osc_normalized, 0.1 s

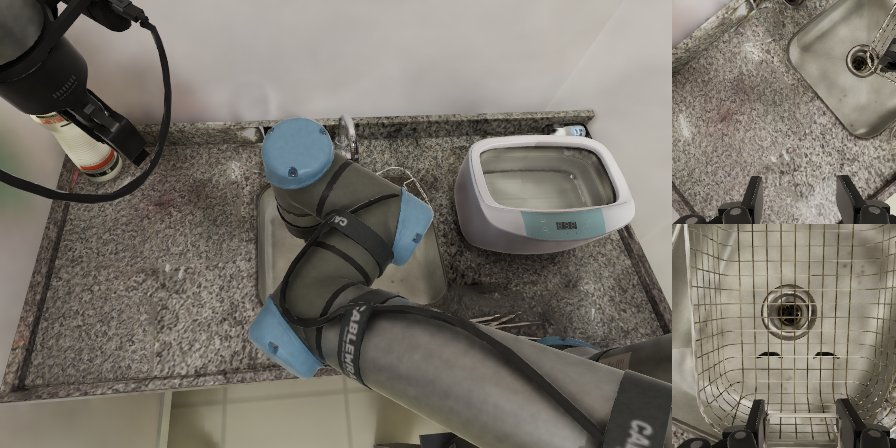R 399 -68 119, 13 -9 -99, -92 -38 -8, 50. L 420 162 370, 15 -11 -98, -62 -78 -1, 52. Camera 97 -49 760, 46 -8 -89, -8 -100 5

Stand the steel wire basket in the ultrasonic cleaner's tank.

[-0.016, -0.086, 0.119, -0.030, -0.052, 0.013, 0.78, 0.000, 0.000, 0.000, 0.000, 0.000, 0.000, -0.19]
